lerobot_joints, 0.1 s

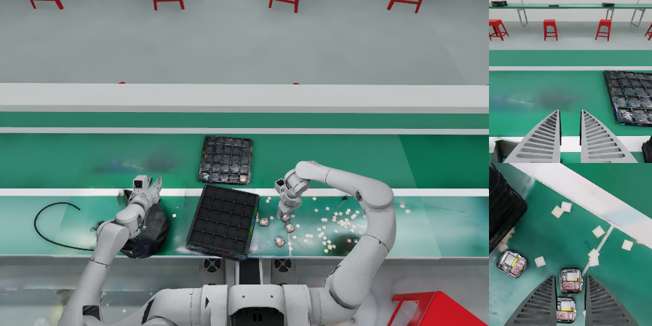R joints 10 -43 -116 -96 135 -59 -39, 446 -171 30, 0 1 -100, 51 -86 0, 46. L joints 120 60 -37 -127 -84 46 24, 545 414 195, 82 -1 -58, -1 -100 0, 30. Camera -94 34 1341, 54 -1 -84, -1 -100 1
{"right_j1.pos": 9.9, "right_j2.pos": -43.2, "right_j3.pos": -115.9, "right_j4.pos": -95.9, "right_j5.pos": 134.5, "right_j6.pos": -58.6, "right_j7.pos": -39.2, "right_grip.pos": 39, "left_j1.pos": 119.8, "left_j2.pos": 60.3, "left_j3.pos": -37.1, "left_j4.pos": -127.5, "left_j5.pos": -83.6, "left_j6.pos": 45.6, "left_j7.pos": 24.2, "left_grip.pos": 25}

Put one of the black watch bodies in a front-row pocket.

{"right_j1.pos": 9.1, "right_j2.pos": -42.9, "right_j3.pos": -116.0, "right_j4.pos": -95.5, "right_j5.pos": 133.5, "right_j6.pos": -58.3, "right_j7.pos": -38.8, "right_grip.pos": 40, "left_j1.pos": 119.8, "left_j2.pos": 60.3, "left_j3.pos": -37.1, "left_j4.pos": -127.5, "left_j5.pos": -83.6, "left_j6.pos": 45.6, "left_j7.pos": 24.2, "left_grip.pos": 26}
